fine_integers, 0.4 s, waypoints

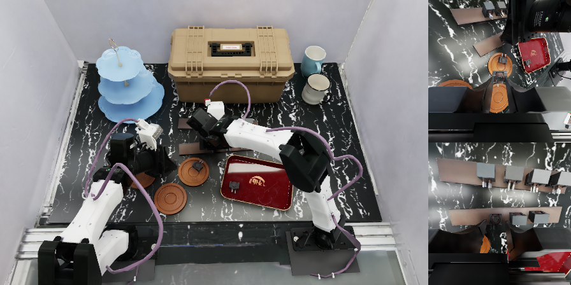R 340 23 47, 56 0 -83, 2 -100 2, 47. L 238 170 106, 51 -66 -55, -51 -75 43, 31. Camera -164 50 946, 49 -3 -87, -5 -100 0
34024,2281,4673,29928,312,9200,4653,23789,17003,10571,22816,-4303,9383,3093

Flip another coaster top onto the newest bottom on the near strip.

34046,2584,10087,31273,-166,10018,5946,24028,14020,12847,20389,-910,8584,2010
